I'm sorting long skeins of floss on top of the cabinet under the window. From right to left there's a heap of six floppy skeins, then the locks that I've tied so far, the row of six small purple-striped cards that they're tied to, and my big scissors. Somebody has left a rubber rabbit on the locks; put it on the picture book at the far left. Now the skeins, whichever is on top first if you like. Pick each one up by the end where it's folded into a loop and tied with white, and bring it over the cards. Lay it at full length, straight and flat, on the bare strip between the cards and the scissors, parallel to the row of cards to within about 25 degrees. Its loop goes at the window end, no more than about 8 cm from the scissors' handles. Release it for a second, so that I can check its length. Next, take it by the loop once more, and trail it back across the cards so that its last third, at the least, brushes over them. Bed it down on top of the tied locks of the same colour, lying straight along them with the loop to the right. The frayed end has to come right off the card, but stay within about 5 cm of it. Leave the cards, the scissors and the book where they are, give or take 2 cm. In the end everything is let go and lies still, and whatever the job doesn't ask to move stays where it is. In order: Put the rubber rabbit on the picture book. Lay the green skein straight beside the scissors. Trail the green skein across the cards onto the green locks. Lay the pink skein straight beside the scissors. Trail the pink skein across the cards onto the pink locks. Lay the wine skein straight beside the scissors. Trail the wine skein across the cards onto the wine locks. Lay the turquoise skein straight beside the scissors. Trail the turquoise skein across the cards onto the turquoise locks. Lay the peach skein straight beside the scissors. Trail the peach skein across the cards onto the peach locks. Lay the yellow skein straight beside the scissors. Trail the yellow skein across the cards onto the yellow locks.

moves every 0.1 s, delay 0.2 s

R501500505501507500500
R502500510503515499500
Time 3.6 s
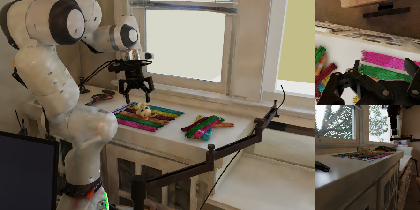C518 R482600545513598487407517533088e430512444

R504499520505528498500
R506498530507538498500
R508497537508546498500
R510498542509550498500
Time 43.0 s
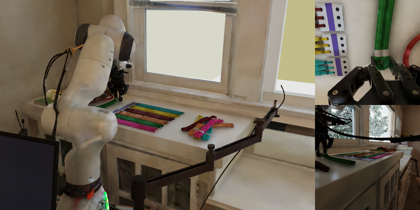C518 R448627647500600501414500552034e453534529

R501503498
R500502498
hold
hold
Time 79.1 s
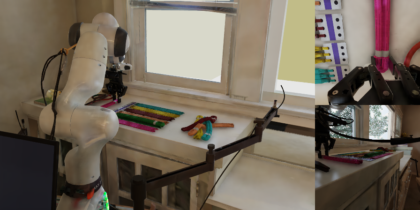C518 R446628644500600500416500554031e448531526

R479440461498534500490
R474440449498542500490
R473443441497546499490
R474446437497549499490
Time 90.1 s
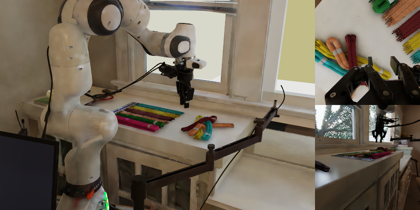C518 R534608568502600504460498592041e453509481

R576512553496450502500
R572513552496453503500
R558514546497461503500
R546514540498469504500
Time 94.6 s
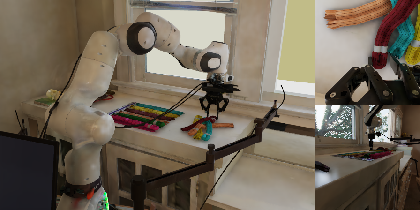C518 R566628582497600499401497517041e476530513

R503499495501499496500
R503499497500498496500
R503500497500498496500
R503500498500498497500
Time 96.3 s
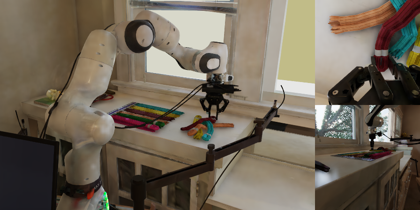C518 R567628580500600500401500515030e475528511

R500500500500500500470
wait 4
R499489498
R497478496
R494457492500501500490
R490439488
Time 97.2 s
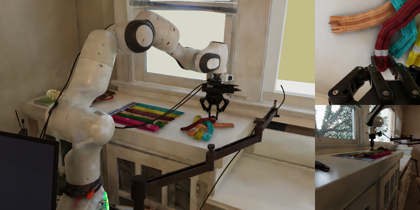C518 R567627580500600500401500515030e474526510

R484425482499504501490
R481417478499507501490
R479415475499510502490
R477416473499512502490
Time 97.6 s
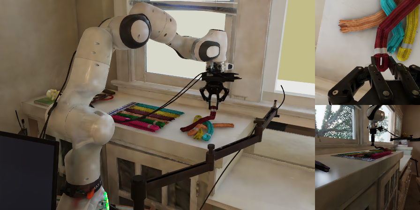C518 R566612578502600501401501515030e471522505

R477418473498513502490
R478420474498513502490
R479425476498513501490
R481430478498513501490
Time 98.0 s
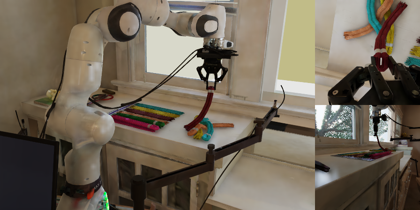C518 R560586571501600502403501524030e465515495

R485444483497511501490
R488457487497509502490
R493475493497507502490
R497488497497505501490
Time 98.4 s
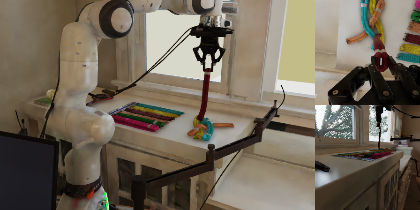C518 R554564564501600502406500534030e460512489

R499496499497504501490
R499499500497503501490
R499499500497503501490
R499499500497503501490
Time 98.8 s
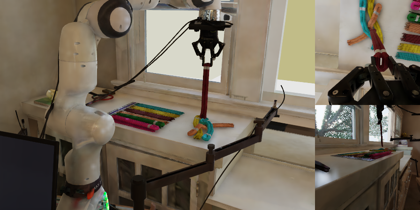C518 R554562563501600502406501535030e460512488

R500498501498502501490
R501498501
R503499501
R502500501
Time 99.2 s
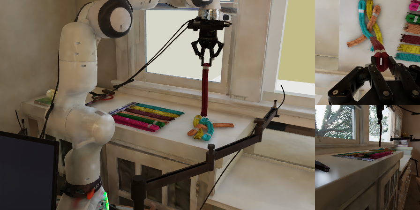C518 R553561563501600500407500537030e460512489

hold
hold
hold
hold
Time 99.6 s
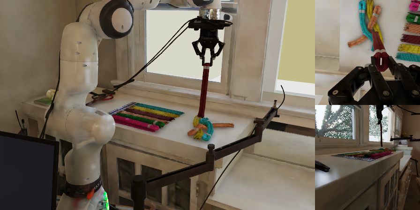C518 R554561563500600499407501538030e461512490

hold
hold
hold
hold
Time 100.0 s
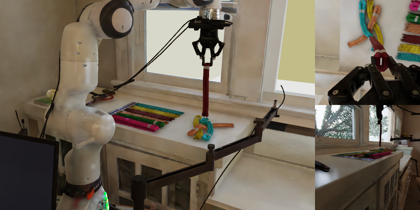C518 R554561563501600499407501538030e461512490

hold
hold
hold
hold
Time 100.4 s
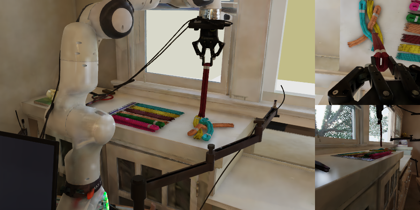C518 R554561563501600499407501538030e461512490

hold
hold
hold
hold
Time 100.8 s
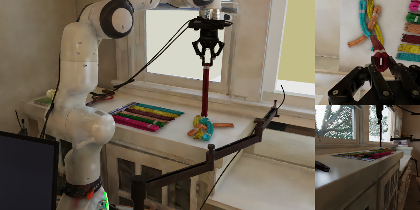C518 R554561563501600499407501538030e461512490

hold
hold
hold
hold
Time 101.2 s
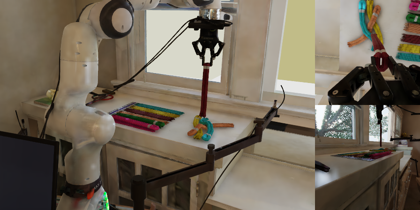C518 R554561563500600500407500538030e461512490

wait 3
R488502504
R476502509
R454502519
R437501526
R424501530
R419502530500501497490
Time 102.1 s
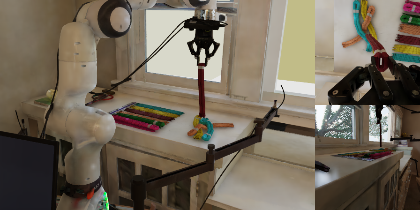C518 R546562566498600500407498537030e458511488

R419503530500501496490
R421504530500502496490
R423505530501502496490
R425505531501502495490
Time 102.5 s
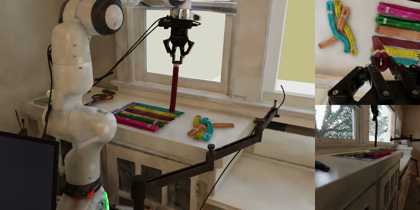C518 R520562577496600499407497536030e451509483

R426505532501502495490
R427505534501502495490
R427505534501502495490
R427505535502502496490
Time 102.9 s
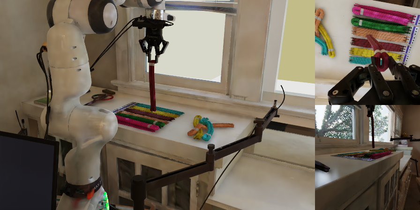C518 R493562586496600499407497536030e445508479

R426504532502502496490
R424504530502502497490
R422504523502502497490
R420504518503502498490
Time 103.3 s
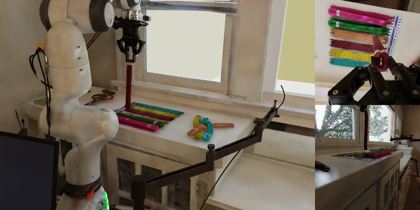C518 R467564595498600498407499536030e442508480

R419505507503502498490
R419505497503502499490
R420507488503503499490
R421509484503503499490
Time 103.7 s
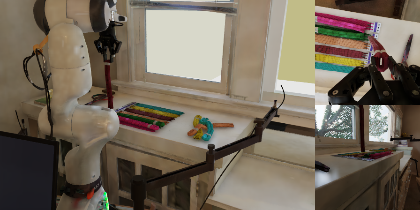C518 R441565597500600497407501536030e439508480

R446523499503503500490
R471536516503502500490
R500544533503502500490
R517547543502502501490
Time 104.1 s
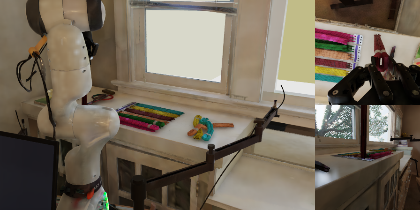C518 R418568593501600498407501536030e436507477

R526551552
R532553558
R535555562
R535555564
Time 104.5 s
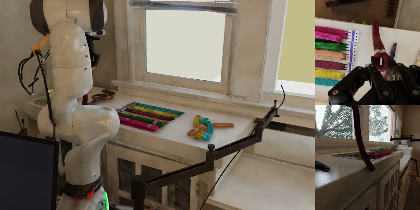C518 R420581601499600498407500538030e436508483

R535554566
R534553567
R534553568
R534553569
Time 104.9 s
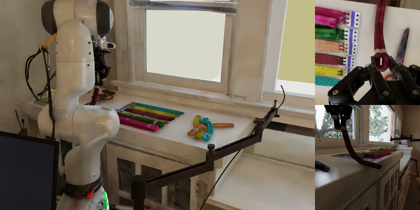C518 R429598614499600498408500539030e439512497

R534554569
R535554569
R531547563
R528541558
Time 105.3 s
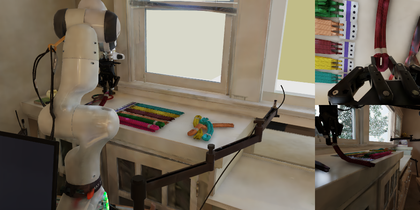C518 R438613629499600498408500539030e443519512

R523530548
R519522541502499498490
R514513531502499498490
R511507523502499498490
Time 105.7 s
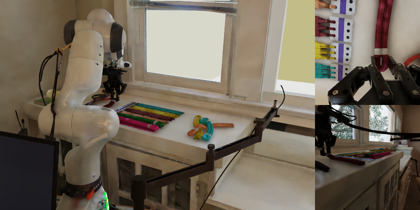C518 R445625640498600498408499539030e445528524

R509504517502499498514
R508503513501499498512
R508503511501499498512
R508504510501499498506
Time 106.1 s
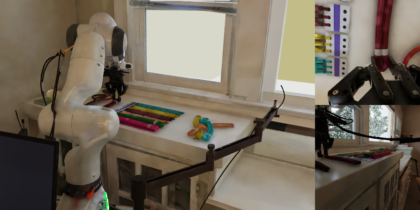C518 R446626644499600499408499539036e446532528

R506505509
R504505506
R502503504
R501500502
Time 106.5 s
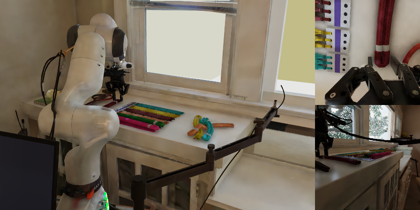C518 R447627646500600500408500538042e446533529

hold
R500498499
R500498498
R500499498
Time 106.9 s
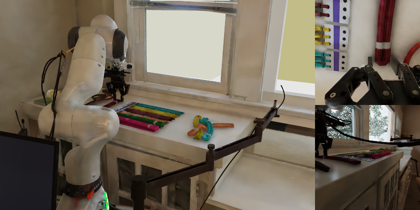C518 R448628648500600500408500538042e446534530

R500499497
R500499497
R500499497
R500499497
R500499497
R500499497
R500499497
R500499497
R500499497
R500499497
R500500498
R500500498
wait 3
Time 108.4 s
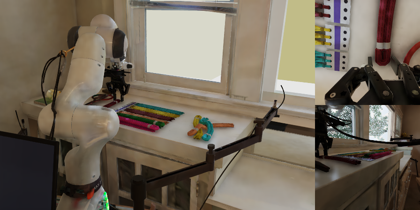C518 R448627647500600500408500538042e446534530

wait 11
R497501499
R496501496
R494502494
R493502493500501500500
R491501493
R490501493
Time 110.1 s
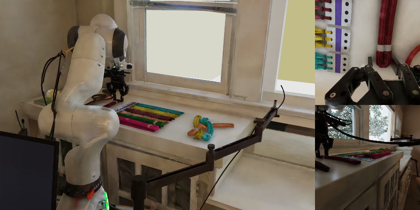C518 R448628646500600499407501538042e446533529

R491500496
R493500498502502501500
R494500500502503501460
R494500501502503501460
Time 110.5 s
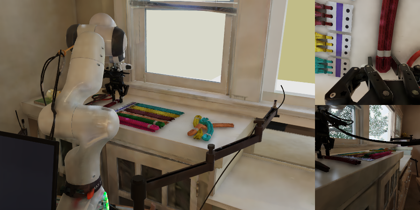C518 R447628643501600498407501537042e446532528

R495500502502503501460
R495500502502503501469
R496501502501502500469
R496501501501501500469
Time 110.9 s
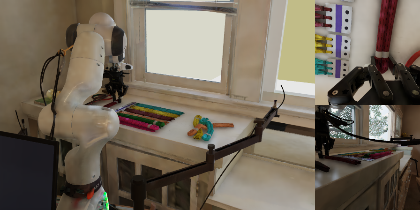C518 R446628643500600499408501538031e446531527

R497501501
hold
hold
hold
